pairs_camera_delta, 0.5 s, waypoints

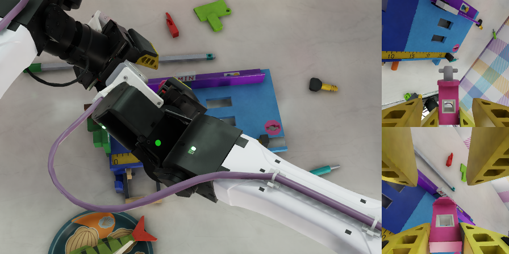R -37 -43 725, -5 -45 89, 62 -71 -33, 24. L -76 -80 733, 66 29 69, 64 -70 -32, 44. Camera 859, 4 -41 -91

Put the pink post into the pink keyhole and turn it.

R: position x=+0 y=+0 z=+0 rotation rx=+0.6 ry=-0.5 rz=-0.1 grip=-24 | L: position x=-1 y=-1 z=-5 rotation rx=-0.8 ry=+0.9 rz=-0.4 grip=+1
